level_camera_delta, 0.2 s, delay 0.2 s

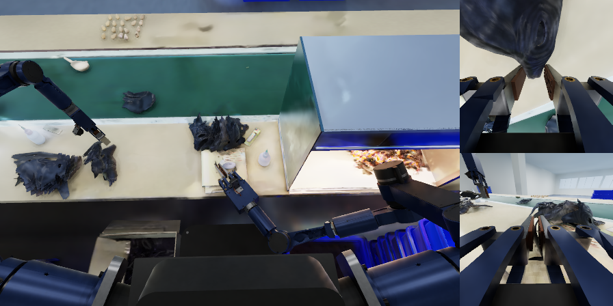R -38 826 364, -57 14 81, 82 0 58, 6. L -488 813 481, 19 98 -8, -75 19 63, 28. Camera 871, 0 89 46, 100 0 0

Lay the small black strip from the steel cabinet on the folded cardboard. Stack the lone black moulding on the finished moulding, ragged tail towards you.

R500509501500500500494 L500519499500500500472
